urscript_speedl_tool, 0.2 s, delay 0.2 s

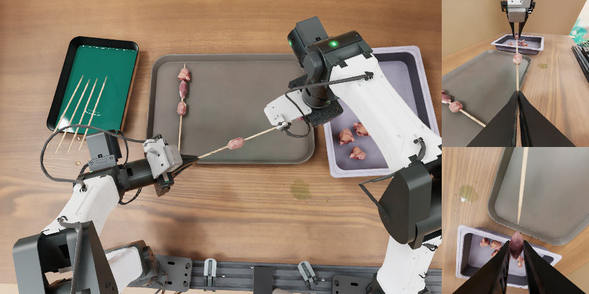R 156 754 312, -1 100 2, -44 -2 90, 21. L -94 775 215, 88 33 33, 36 0 -93, 3. Camera 880, -4 95 30, 100 4 0

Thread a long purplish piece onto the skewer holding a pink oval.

speedl(in_tool([0.000, 0.000, 0.000, 0.00, 0.00, 0.00]), a=5) # right
rq_move(227) # right
speedl(in_tool([0.000, 0.000, 0.000, 0.00, 0.00, 0.00]), a=5) # left
rq_move(255) # left
